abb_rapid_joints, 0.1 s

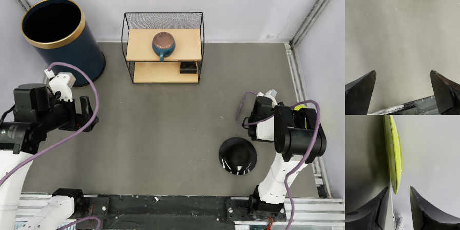R joints -5 115 36 43 61 -50, 318 -493 42, 32 -90 -29, -2 -31 95, 34. L joints -3 58 64 -53 13 -1, 254 260 240, 65 -25 -72, -18 -97 17, 88. Camera -33 -31 906, 40 2 -91, 1 -100 -1
T_ROB_R: MoveAbsJ [-5.2,114.8,36.1,43.2,60.9,-50.2], vmax, fine, tool0;
T_ROB_R: g_MoveTo 33.7;
T_ROB_L: MoveAbsJ [-2.8,58.0,64.0,-53.2,12.6,-1.0], vmax, fine, tool0;
T_ROB_L: g_MoveTo 87.6;

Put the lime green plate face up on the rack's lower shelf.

T_ROB_R: MoveAbsJ [-8.1,115.9,37.4,45.3,56.7,-53.6], vmax, fine, tool0;
T_ROB_R: g_MoveTo 33.1;
